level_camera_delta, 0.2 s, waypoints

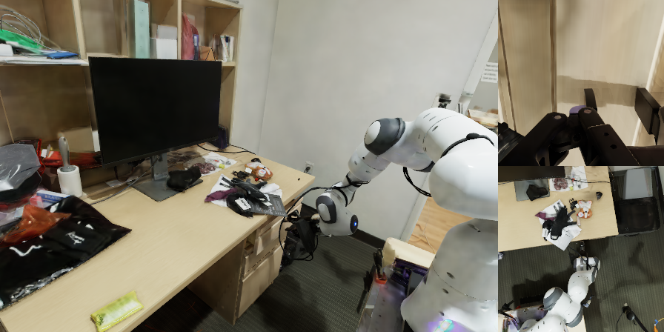R 257 764 1051, -60 53 59, -45 -84 29, 39. Camera 603, 4 42 91, 99 -11 0

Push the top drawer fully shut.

R464516519506500502501
